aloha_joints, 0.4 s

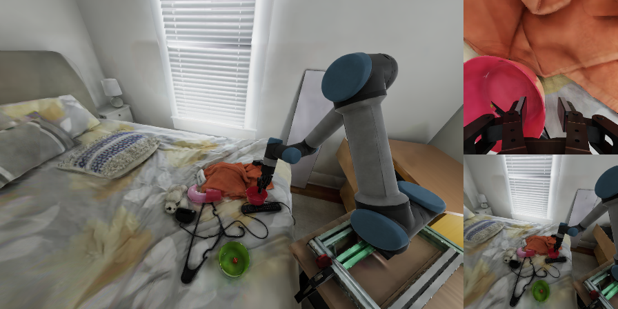R joints -178 -54 121 -142 -72 -20, 435 225 23, -25 30 -92, 29 -88 -37, 36. Camera -61 661 696, 75 -35 -57, -41 -91 3
[-3.109, -0.947, 2.106, -2.476, -1.256, -0.354, 0.42]

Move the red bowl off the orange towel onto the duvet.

[-3.106, -0.943, 2.107, -2.479, -1.258, -0.350, 0.00]
